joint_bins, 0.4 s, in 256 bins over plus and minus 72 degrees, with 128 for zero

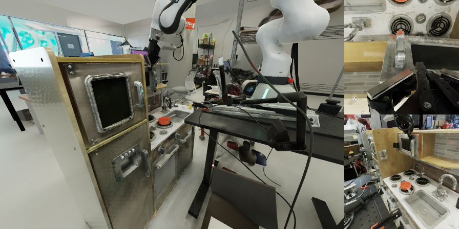R joints 54 22 -34 -118 10 157 13, 640 218 390, 36 1 -93, -4 100 -1, 1. Camera 41 832 428, 53 -76 -38, -82 -57 0

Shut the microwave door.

126 130 129 132 129 127 127 0
